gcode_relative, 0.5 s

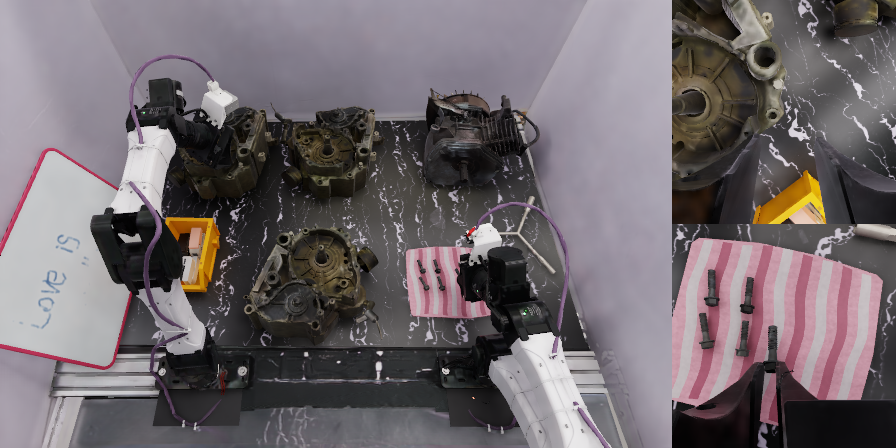R 191 -271 83, 73 15 -66, 22 -97 2, 10. L 453 288 200, 52 -42 -74, -63 -77 0, 40. Camera -183 18 949, 51 0 -86, 0 -100 0

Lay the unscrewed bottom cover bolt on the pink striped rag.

T1 G91 G1 X-38.8 Y18.5 Z-16.1 A-1.0 B4.8 C2.7 S0.0
T2 G91 G1 X0.0 Y0.0 Z0.0 A0.0 B0.0 C0.0 S40.5
